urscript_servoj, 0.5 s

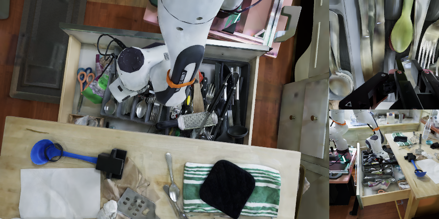R joints -19 16 -5 -147 34 171 -63, 426 -217 -118, 18 0 -98, -10 100 -2, 19. Camera 477 -90 751, -3 -1 -100, -28 96 -1
servoj([-0.3255, 0.2807, -0.0830, -2.5572, 0.6016, 2.9872, -1.0949])
rq_move(199)

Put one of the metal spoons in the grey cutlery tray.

servoj([-0.2155, -0.1693, -0.1759, -2.5637, 0.0864, 2.5553, -0.5572])
rq_move(200)
